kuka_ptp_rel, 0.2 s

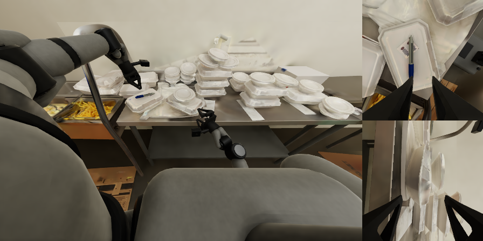R joints 36 15 -8 -145 -85 -24 -20, 476 -36 61, 85 52 -4, 3 3 100, 76. L joints -76 47 -54 -69 12 39 -78, 600 301 172, 14 -23 -96, -87 -49 -1, 34. Torso joints 529. Base. Camera 62 61 448, 70 0 -72, 0 -100 0

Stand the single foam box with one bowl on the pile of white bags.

R: PTP_REL {A1 1.29, A2 1.58, A3 1.52, A4 -3.87, A5 2.36, A6 0.12, A7 -1.74}
R: GRIP(76.4)
L: PTP_REL {A1 0.28, A2 0.00, A3 0.00, A4 -0.11, A5 0.16, A6 -0.02, A7 0.52}
L: GRIP(34.5)
SET_torso({t1 1.7})
